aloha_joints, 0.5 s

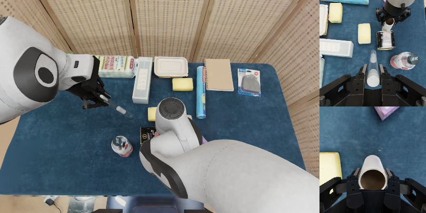R joints 29 7 -3 -147 0 156 69, 411 -53 90, 2 0 -100, -100 -2 -2, 43. L joints 1 -11 -2 -132 -26 119 56, 481 165 303, 0 -38 -93, -100 -2 0, 20. Camera 222 -18 850, 39 -1 -92, 1 -100 2
[0.011, -0.184, -0.029, -2.306, -0.452, 2.085, 0.981, 0.23, 0.503, 0.127, -0.054, -2.569, 0.008, 2.718, 1.206, 0.51]

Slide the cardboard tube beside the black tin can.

[0.011, -0.184, -0.029, -2.306, -0.452, 2.085, 0.981, 0.00, 0.513, 0.205, -0.039, -2.488, 0.019, 2.699, 1.223, 0.11]
